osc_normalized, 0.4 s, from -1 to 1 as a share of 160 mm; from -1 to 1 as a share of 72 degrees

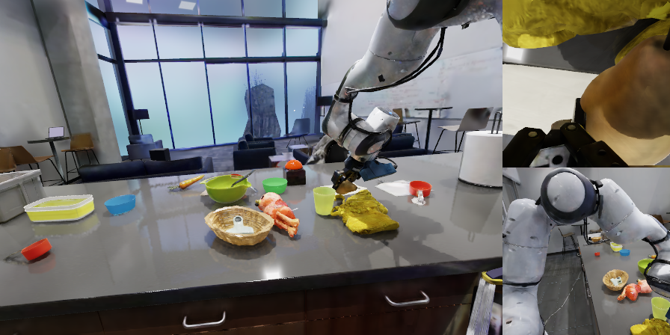R 503 -399 54, 47 -16 -87, 33 94 0, 60. Camera 107 413 387, 74 -62 -26, -66 -75 -7

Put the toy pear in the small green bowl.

[0.022, 0.014, 0.085, 0.002, 0.000, -0.002, 0.53]
